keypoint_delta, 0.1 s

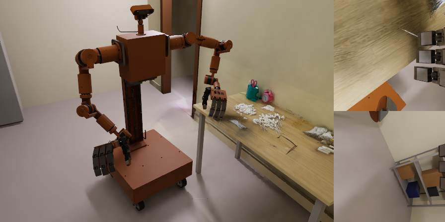R -260 970 1148, 46 80 -39, 71 -6 70, 114, tips -129 -30 147, -226 -162 111, -205 -196 107, -176 -221 95. L 322 948 1777, -28 94 20, 61 34 -71, 69, tips -134 54 133, -161 132 129, -139 161 123, -113 185 112. Base. Camera 987, 0 47 88, 100 0 0

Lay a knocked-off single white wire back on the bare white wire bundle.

R500500500500500500500501500t500500500i501500501m500500500r500500500 L500482497500499505501501495t500500500i500500500m501500501r501499501 B500500500
